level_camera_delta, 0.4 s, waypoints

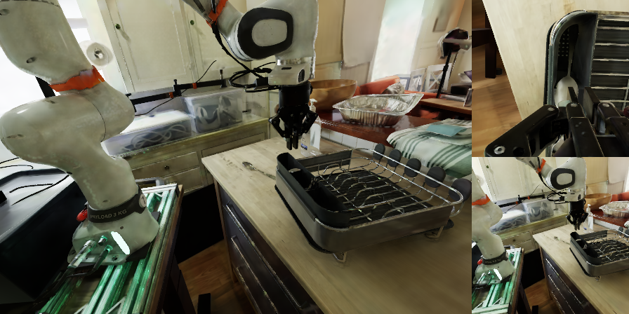R 133 229 522, -1 100 3, 98 1 21, 14. Camera 452, -5 43 90, 99 11 0

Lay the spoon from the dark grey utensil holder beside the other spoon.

R501526493498502499501
